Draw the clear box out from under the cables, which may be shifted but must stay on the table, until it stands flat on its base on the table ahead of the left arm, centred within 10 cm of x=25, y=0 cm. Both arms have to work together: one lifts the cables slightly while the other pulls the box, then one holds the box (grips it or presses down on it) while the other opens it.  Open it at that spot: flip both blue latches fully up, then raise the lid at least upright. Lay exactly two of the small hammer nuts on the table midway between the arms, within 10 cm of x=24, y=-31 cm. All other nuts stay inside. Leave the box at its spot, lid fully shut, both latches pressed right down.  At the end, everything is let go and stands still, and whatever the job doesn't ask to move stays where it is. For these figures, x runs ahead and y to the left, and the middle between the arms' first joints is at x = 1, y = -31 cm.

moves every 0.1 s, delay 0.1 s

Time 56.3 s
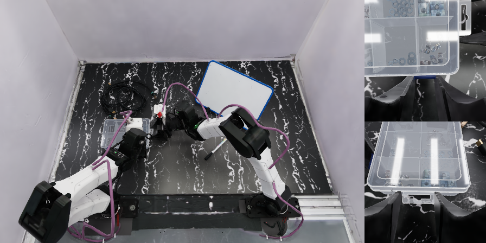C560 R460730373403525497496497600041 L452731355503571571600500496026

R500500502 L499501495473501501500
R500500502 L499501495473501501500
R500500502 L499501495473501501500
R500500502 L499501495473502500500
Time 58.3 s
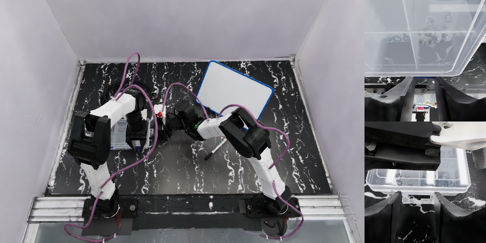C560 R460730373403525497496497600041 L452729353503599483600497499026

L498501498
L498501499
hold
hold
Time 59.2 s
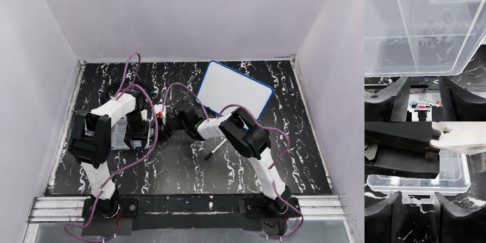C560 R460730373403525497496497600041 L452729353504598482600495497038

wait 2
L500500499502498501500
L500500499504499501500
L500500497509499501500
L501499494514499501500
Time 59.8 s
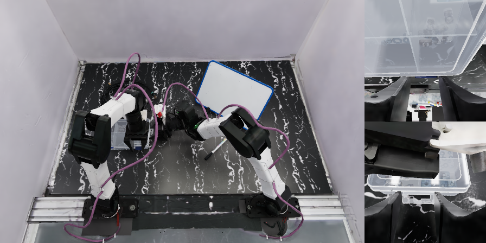C560 R460730373403525497496497600041 L452730353503598482600496497038

L502498495522499500500
L504495497527499500500
L504496498530499500500
L505498501531499500500
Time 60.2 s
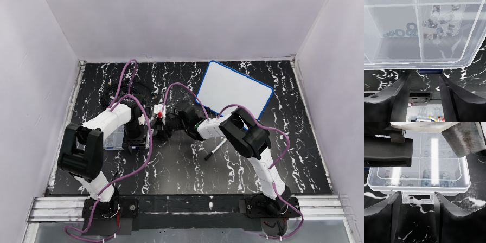C560 R460730373403525497496497600041 L451729348503600503600497496038

L504500505531499500500
L504500509532499500500
L504499512532498499500
L504498513533498499500
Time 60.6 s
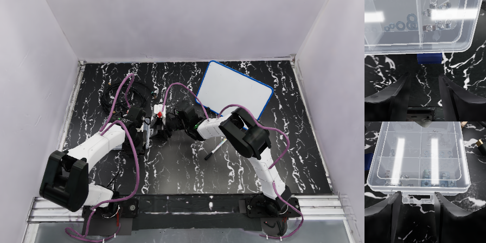C560 R460730373403525497496497600041 L451730346503597526600499495038

L504497514533498499500
L505497515534498499500
L504496515534497498500
L504495515534497498500
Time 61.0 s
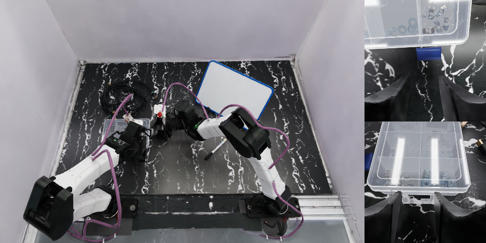C560 R460730373403525497496497600041 L451732346503584554600501493038

L503493515532496498500
L504492515530496497500
L503491515524496497500
L503491514519496497500
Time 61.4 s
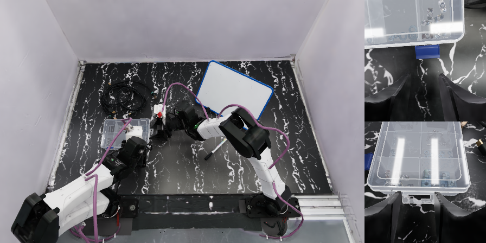C560 R460730373403525497496497600041 L451733346503570571600503492038

L503490513513496497500
L504492510510497497500
L503495507507498497500
L503496505506498497500
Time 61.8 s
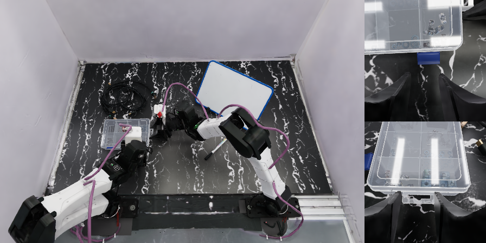C560 R460730373403525497496497600041 L451731349502563578600504495038

L503497504505499497500
L503497504504499497500
L503497503503499498500
L502499502
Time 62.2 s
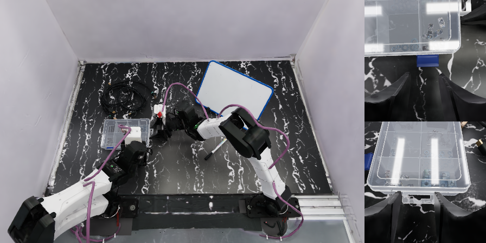C560 R460730373403525497496497600041 L451730350502560580600502496038

hold
hold
L499502499
L499502499
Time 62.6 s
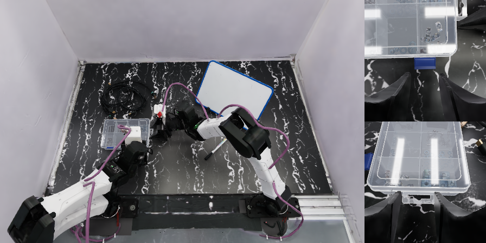C560 R460730373403525497496497600041 L452730350503559581600501496038

L499502499
L499502499
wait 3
L500501502
L500502505
L501501505
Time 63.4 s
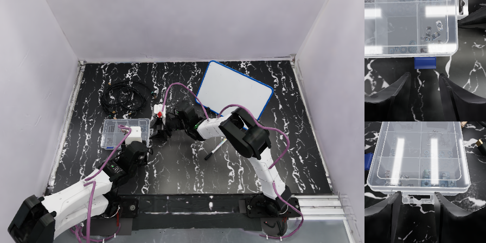C560 R460730373403525497496497600041 L452731350502559580600502496038

L502499508
L503498510
L504497512
L504497512
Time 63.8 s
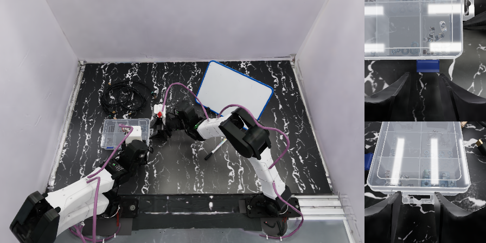C560 R460730373403525497496497600041 L451732351500560580600503498038

L505496512
L506494510502502498500
L506494508502502498500
L507493506502502498500
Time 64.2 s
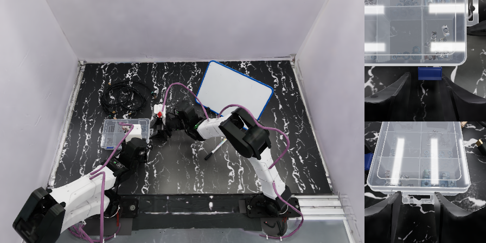C560 R460730373403525497496497600041 L450733353499561579600503498038

L506492506502502498500
L506492506502502498500
L506492506502502498500
L506492506502502498500
L505493505502501498500
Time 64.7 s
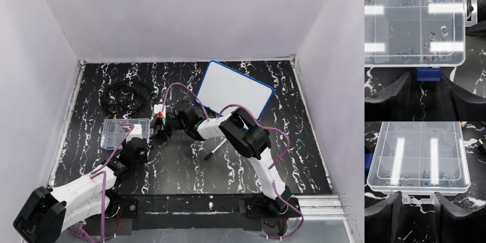C560 R460730373403525497496497600041 L451733353500561579600503498038

L504493505
L502495504
L501497502
hold
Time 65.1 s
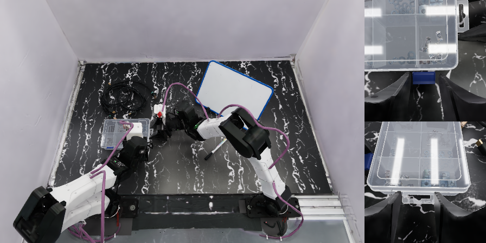C560 R460730373403525497496497600041 L452731355502559580600501497038

hold
L499501499500500500495
L499501499500500500495
L499501499500500500490
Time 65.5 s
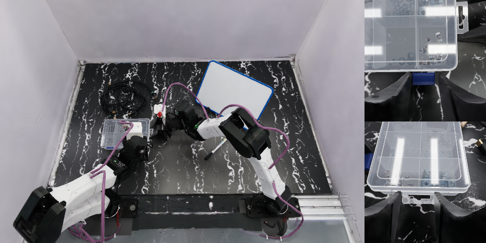C560 R460730373403525497496497600041 L452731355502559580600501497034

L499501499500500500490
L499501499500500500490
L500501499500501500490
L501501499500501500490
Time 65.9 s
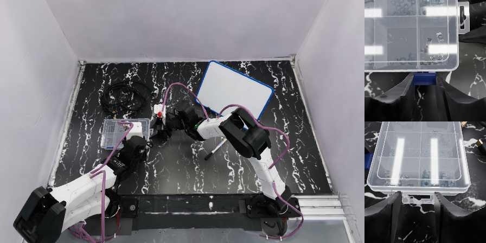C560 R460730373403525497496497600041 L452731355501559580600501497026

L501501499500501500495
L501501499500501500495
L501501499498501500495
L501501499496501500505
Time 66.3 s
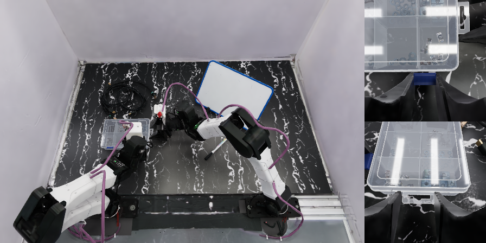C560 R460730373403525497496497600041 L452731355501559580600501497026

L500501498491501500500
L500500498487500500500
L500500497480500500500
L501500496476500500500
L501500495474500500500
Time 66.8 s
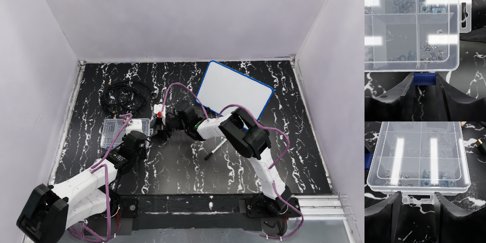C560 R460730373403525497497498600041 L452731355502569573600501497026

L501500494473500500500
L501499494473500499500
L501499494473500499500
L501499494473500499500
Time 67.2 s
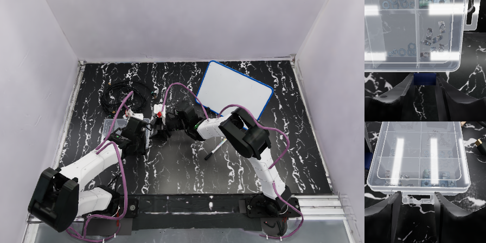C560 R460730373403525498497498600041 L452731354501585552600500497026

L501498494473500499500
L501498494472500499500
L501498493472500499500
L501497493472500499500
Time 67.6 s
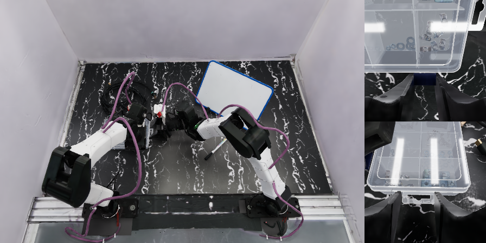C560 R460730373403525498497498600041 L452730353502597524600499497026

L501497493473500499500
L500497494473500499500
L500497494473499499500
L500497494475499499500
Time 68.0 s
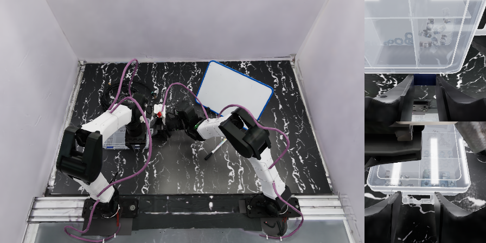C560 R460730373403525498497498600041 L452729353502600499600498498026

L500496494478499499500
L500496495483500499500
L500497495487500500500
L500497495491500500500
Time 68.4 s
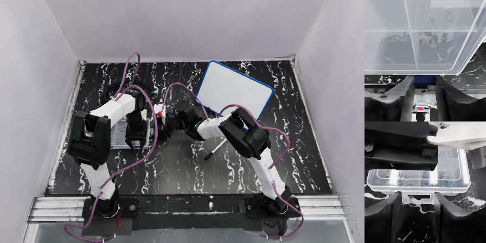C560 R460730373403525498497498600041 L452729353502599483600497499026

L500498496494499500500
L500498496495499500500
L500498496495499500500
L500498496495499500500
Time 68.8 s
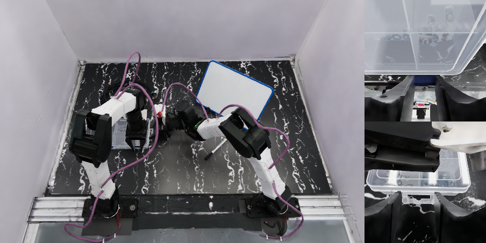C560 R460730373403525498497498600041 L452729353502598480600497498026

L500499496496499500500
L500500496497499500500
L500500496
L500500497
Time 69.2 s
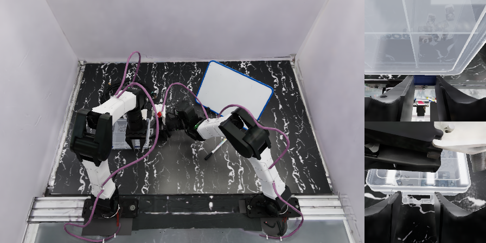C560 R460730373403525498497498600041 L452729353502598478600497499026

L500500498
L500500498
L500499498
L500499498
L500499498
L500499498
L500499498
L500499498
L500499498
L500499498
L500499498
L500500498
hold
L500500498
L500500498
L500500498
L500500498499500500524
L500500498499500500524
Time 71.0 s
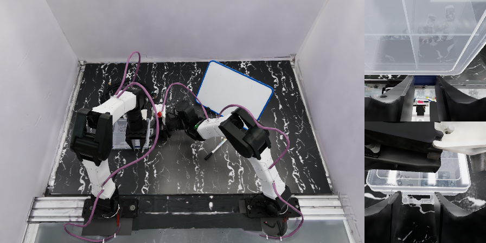C560 R460730373403525498497498600041 L452729353503598478600497499028

L499500499499500500519
L497500500
L497501501
L497501502
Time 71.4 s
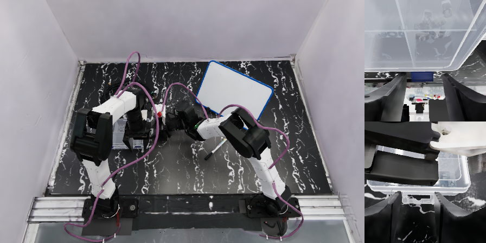C560 R460730373403525498497498600041 L452728352505597476600495500049

L497501502
L497501501503501502500
L498501501504501502500
L498502499509500501500
L500502498514500501500
L501501497521500500500
L503498501527500500500
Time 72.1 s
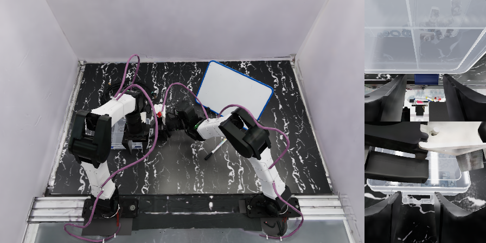C560 R460730373403525498497498600041 L451729349503598481600497500049

L505499504531501500500
L505501505532501500500
L505503509533500500500
L505503512533499499500
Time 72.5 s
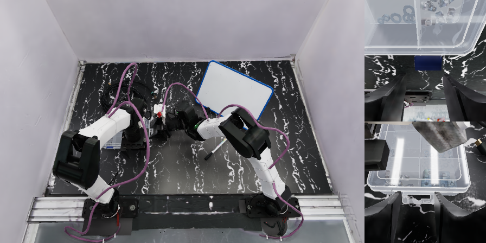C560 R460730373403525498497498600041 L451729345502600502600498498049

L505502516534499499500
L505502518534499499500
L505501519534499499500
L505499519535498499500
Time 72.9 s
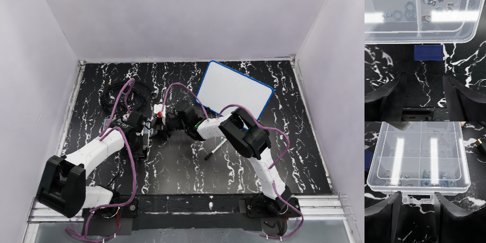C560 R460730373403525498497498600041 L451731343502596528600499496049

L505498520535498499487
L505496521535498498487
L505494523535497498475
L505492524535497498484
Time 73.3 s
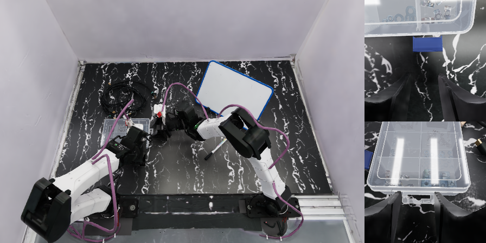C560 R460730373403525498497498600041 L450734343502586551600502494035

L506490523533497497488
L505489523531497497500
L505487521526496496487
L505487519521496496488
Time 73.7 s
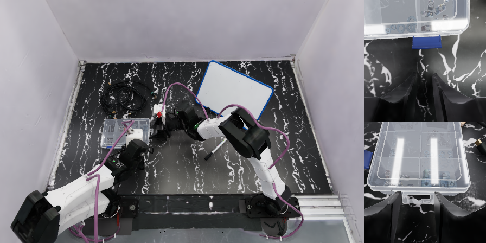C560 R460730373403525498497498600041 L450735345502572570600504493019

L505487517516496496491
L505488515512497496500
L505490512510497496500
L505491511508498496500
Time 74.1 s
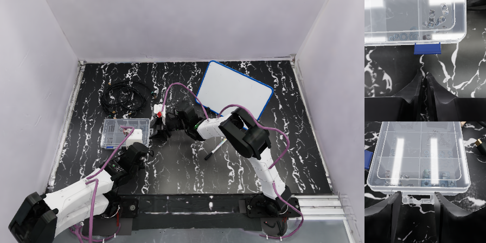C560 R460730373403525498497498600041 L451734347501565576600504495007

L505492509508498496500
L505493508507499497500
L504494507505499497500
L503495505504500498500
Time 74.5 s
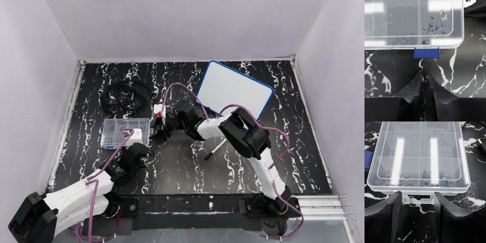C560 R460730373403525498497498600041 L451733348501561579600503497007

L502497503
hold
hold
hold
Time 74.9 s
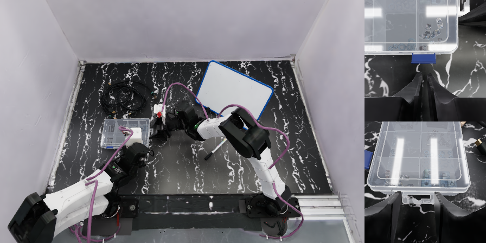C560 R460730373403525498497498600041 L452732350501559581600501497007

L499502499
L499502499
L499502499
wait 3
L500501504
L500502508
L500498512
L501494514
